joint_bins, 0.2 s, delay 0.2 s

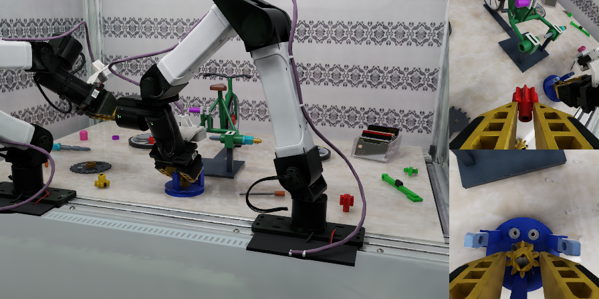R joints 80 107 66 -48 30 90, 143 0 36, 50 -8 -86, -18 -98 -1, 33. L joints -8 32 29 -41 36 7, 179 182 156, 50 -65 -57, -59 -74 33, 13. Camera -865 -412 398, 92 29 -27, 30 -95 1

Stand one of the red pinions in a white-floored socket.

127 129 127 130 128 127 0 128 128 128 128 128 128 0
